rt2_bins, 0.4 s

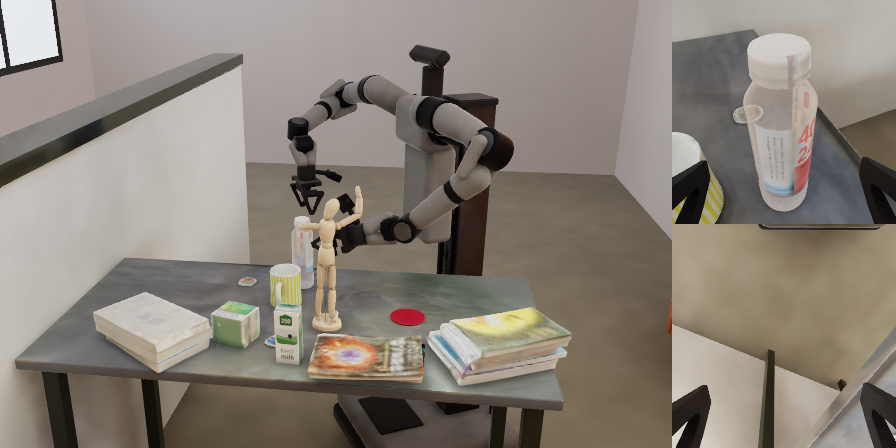R 304 -174 135, 0 3 -100, -1 100 3, 89. L 357 136 149, 62 -73 -29, -76 -65 -1, 89. Camera 921 1758 819, -32 -88 -34, -94 35 0

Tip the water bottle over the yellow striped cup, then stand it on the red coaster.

0 128 128 128 128 128 128 3 152 101 115 125 129 128 2
